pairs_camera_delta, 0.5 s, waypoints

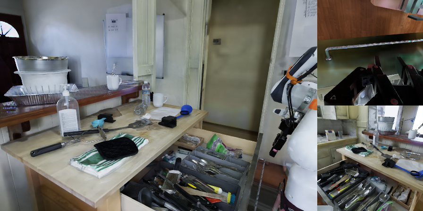R 530 222 887, -38 91 19, -48 -2 -88, 33. Camera 430, 1 -96 -28

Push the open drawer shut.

position x=+17 y=+89 z=+35 rotation rx=-2.7 ry=-0.8 rz=-6.2 grip=+1
